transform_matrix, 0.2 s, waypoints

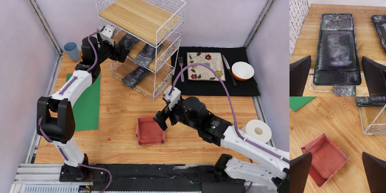R 217 -45 209, 58 71 -40, 77 -63 -1, 87. L 520 140 273, 82 -55 -15, -56 -83 1, 87. Camera -162 5 971, 51 2 -86, 1 -100 -2
right matrix: 0.257 0.774 0.579 0.217 0.305 -0.634 0.711 -0.045 0.917 -0.006 -0.398 0.209; gripper: 0.087
left matrix: 0.128 -0.559 0.820 0.520 -0.079 -0.829 -0.553 0.140 0.989 0.006 -0.150 0.273; gripper: 0.087

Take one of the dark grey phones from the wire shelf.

right matrix: 0.256 0.773 0.580 0.217 0.304 -0.634 0.711 -0.045 0.917 -0.006 -0.398 0.209
left matrix: 0.128 -0.558 0.820 0.521 -0.067 -0.830 -0.554 0.140 0.989 0.016 -0.144 0.271
